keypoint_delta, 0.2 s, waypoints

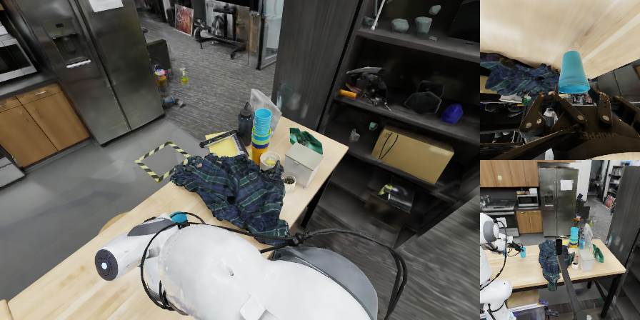R -220 740 390, 18 71 68, -97 3 23, 73. Camera 904, 1 73 68, 100 -1 0

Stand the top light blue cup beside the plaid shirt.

R490532511487500503515495501
